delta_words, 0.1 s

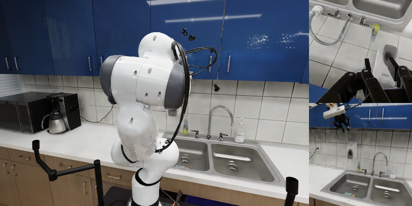R 166 162 997, 34 73 59, -94 31 15, 33. Camera 878, 0 25 97, 100 0 0

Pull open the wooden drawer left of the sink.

R left 52 down 73 near 12 tipnear 12 ccw 3 tipright 6 close 1
